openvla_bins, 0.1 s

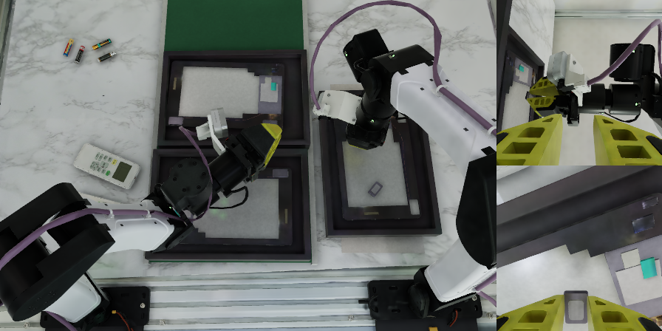R 220 -59 847, 3 30 95, 32 -91 27, 15. L 48 -56 750, 77 -61 21, 0 -32 -95, 20. Camera 856, -3 -30 -95

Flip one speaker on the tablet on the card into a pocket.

125 125 123 128 135 151 24 133 124 131 128 128 128 55
